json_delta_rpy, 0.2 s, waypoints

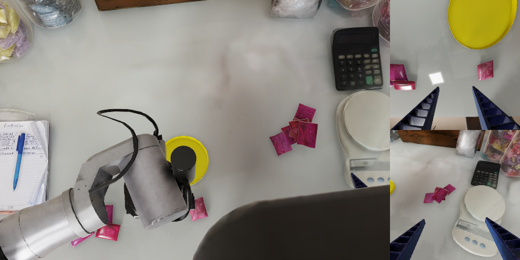R 240 -318 155, 78 21 -58, 26 -97 0, 103. L 223 96 68, 0 0 -100, -6 -100 0, 60. Camera 132 44 919, 28 -4 -96, -13 -99 0

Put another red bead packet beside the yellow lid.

{"left": {"position": {"x": 3.0, "y": 64.3, "z": 5.9}, "rotation": {"roll": 0.0, "pitch": 0.0, "yaw": -8.6}}}
